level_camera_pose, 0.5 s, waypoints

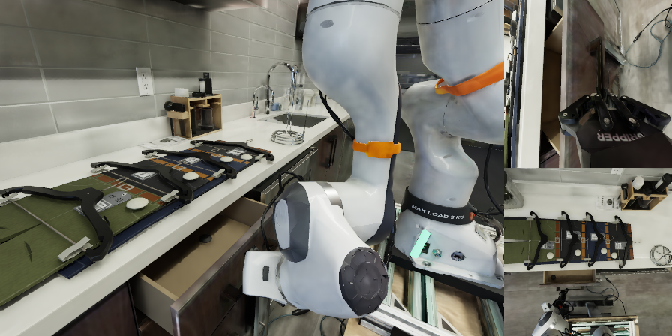R 22 440 432, -32 67 67, 62 68 -39, 14. Camera 523, 1 37 93, 100 -3 0
R505610358468567567562568461014

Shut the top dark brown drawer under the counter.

R486610370469566568563568462000
